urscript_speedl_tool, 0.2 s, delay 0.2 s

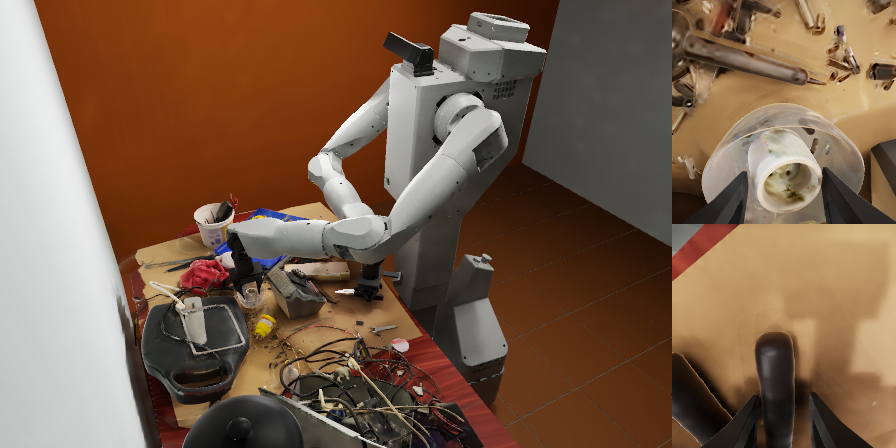R 108 1118 1218, 0 100 -1, -22 -1 -98, 31. L -273 1086 1196, 11 99 -6, 95 -9 29, 45. Camera 1134, 0 56 83, 100 0 0

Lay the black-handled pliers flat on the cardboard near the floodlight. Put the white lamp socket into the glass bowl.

speedl(in_tool([0.000, 0.000, 0.000, 0.00, 0.00, 0.00]), a=5) # right
rq_move(164) # right
speedl(in_tool([-0.001, 0.001, -0.008, 0.00, 0.00, 0.00]), a=5) # left
rq_move(104) # left
